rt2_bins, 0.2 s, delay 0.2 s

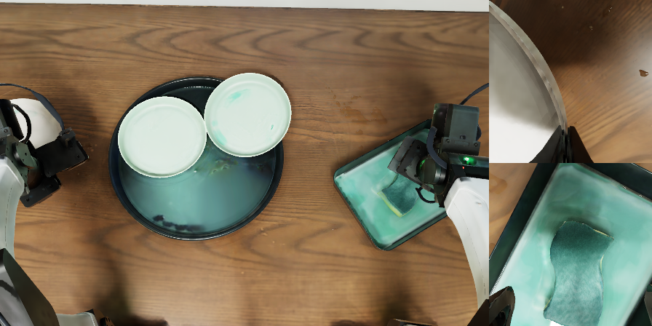R 317 -319 114, 36 -21 -91, -50 -86 0, 84. L 293 396 95, 23 21 -95, -76 -57 -31, 3. Camera 29 16 901, 35 0 -94, 2 -100 1

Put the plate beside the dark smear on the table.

0 128 128 128 128 128 128 30 129 130 116 127 128 129 255
